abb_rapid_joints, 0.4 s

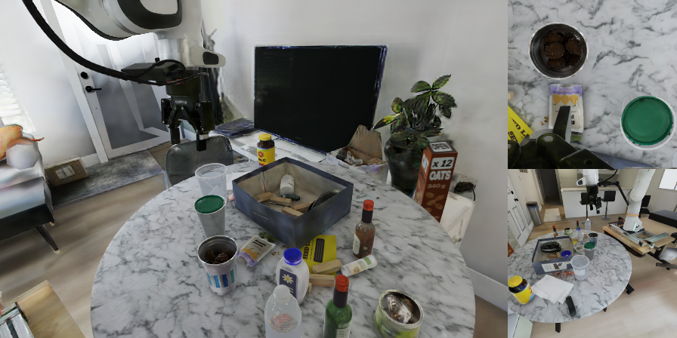R joints -45 -12 51 -127 8 111 -1, 460 64 353, -17 -3 -99, -2 100 -3, 88. Camera 136 -418 574, 66 59 -46, 64 -77 -7
MoveAbsJ [-45.3,-11.8,50.9,-126.6,8.5,111.0,-0.8], vmax, fine, tool0;
g_MoveTo 87.7;

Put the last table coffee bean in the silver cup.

MoveAbsJ [-46.3,-10.2,51.3,-125.5,9.4,110.6,-0.3], vmax, fine, tool0;
g_MoveTo 88.0;
